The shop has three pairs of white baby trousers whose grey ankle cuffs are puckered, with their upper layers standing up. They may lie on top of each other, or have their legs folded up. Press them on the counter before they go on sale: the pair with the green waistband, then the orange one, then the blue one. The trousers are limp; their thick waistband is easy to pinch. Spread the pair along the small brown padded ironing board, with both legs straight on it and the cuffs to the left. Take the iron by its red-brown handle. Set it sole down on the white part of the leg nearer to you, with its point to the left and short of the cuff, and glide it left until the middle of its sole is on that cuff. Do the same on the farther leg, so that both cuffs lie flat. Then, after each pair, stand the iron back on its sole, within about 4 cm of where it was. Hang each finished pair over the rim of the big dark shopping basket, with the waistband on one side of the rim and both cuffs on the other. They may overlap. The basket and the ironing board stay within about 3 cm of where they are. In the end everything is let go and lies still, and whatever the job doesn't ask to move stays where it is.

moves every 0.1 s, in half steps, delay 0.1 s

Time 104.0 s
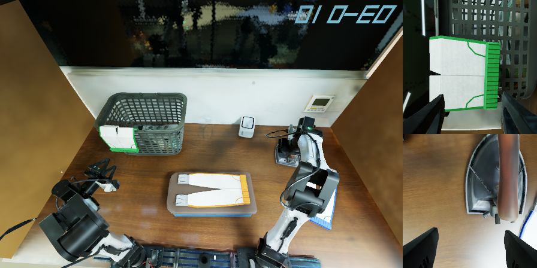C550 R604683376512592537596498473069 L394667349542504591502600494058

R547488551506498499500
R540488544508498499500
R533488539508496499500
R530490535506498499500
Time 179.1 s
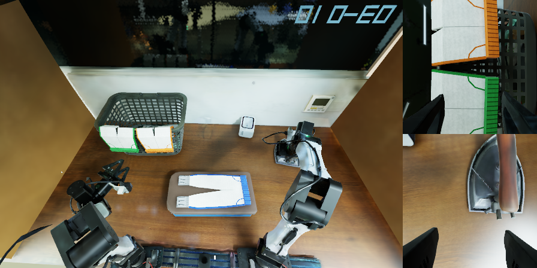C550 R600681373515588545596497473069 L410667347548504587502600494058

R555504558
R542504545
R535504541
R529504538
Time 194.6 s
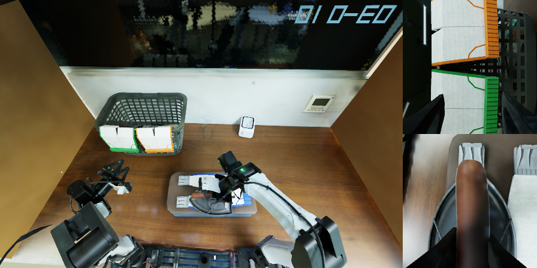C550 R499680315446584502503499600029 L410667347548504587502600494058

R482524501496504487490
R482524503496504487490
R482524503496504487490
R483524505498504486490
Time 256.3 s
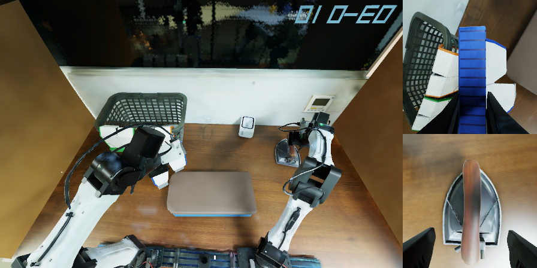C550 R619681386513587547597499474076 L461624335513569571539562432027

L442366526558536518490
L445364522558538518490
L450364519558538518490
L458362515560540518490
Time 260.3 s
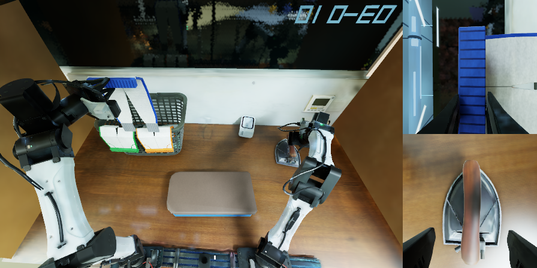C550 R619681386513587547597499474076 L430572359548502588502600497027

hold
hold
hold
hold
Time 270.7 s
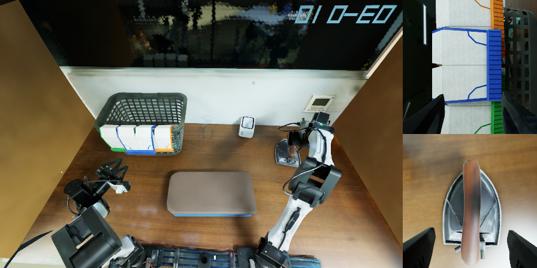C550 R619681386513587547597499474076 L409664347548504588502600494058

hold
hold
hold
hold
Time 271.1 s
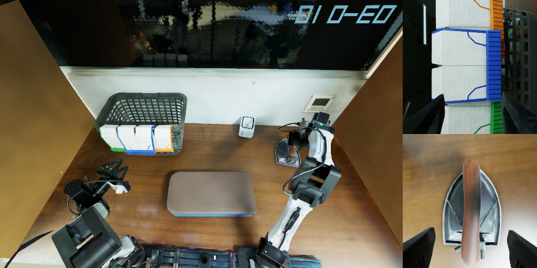C550 R619681386513587547597499474076 L410664347548504588502600494058

hold
hold
hold
hold
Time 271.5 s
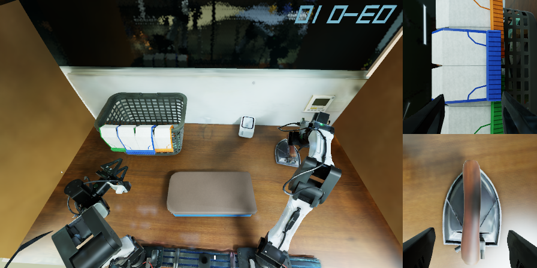C550 R619681386513587547597499474076 L410664347548504588502600494058

hold
hold
hold
hold
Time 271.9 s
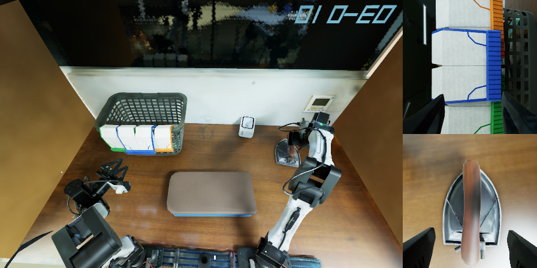C550 R619681386513587547597499474076 L410664347548504588502600494058

done
